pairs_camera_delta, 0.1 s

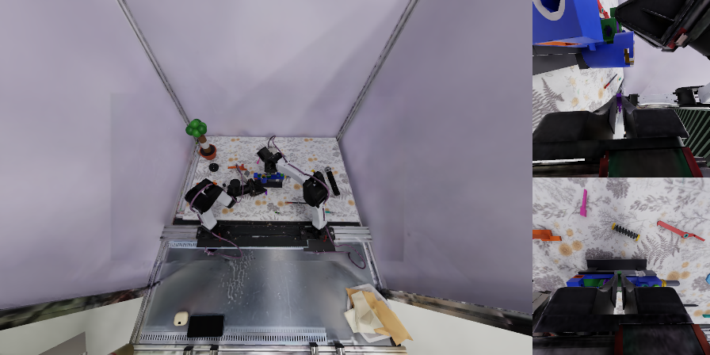R 27 -44 1017, 1 -4 100, 100 3 -1, 9. L -13 75 967, 91 -25 34, 20 -45 -87, 9. Camera 972, 0 -50 -87

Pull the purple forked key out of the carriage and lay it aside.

R: position x=-11 y=+0 z=+0 rotation rx=-0.3 ry=-0.3 rz=-0.1 grip=-9 | L: rotation rx=+0.0 ry=+0.0 rz=-0.1 grip=-9
